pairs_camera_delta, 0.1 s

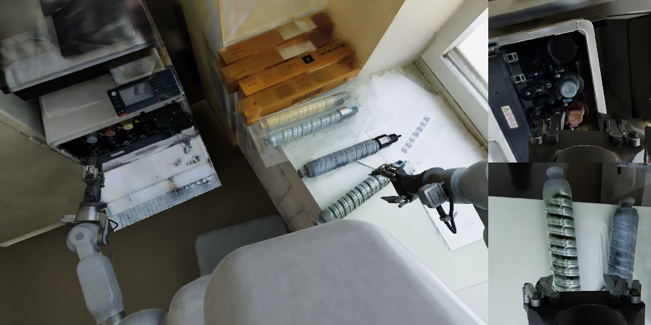R 402 71 742, -18 12 98, -47 -88 2, 80. L -524 -25 870, -12 -93 36, 19 -37 -91, 52. Camera 839, 0 -35 -94

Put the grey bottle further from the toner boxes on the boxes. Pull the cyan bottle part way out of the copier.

R: position x=+1 y=+17 z=+6 rotation rx=-0.4 ry=+1.9 rz=-3.9 grip=+1 | L: position x=-9 y=-6 z=+12 rotation rx=+0.7 ry=+4.5 rz=-2.9 grip=-1
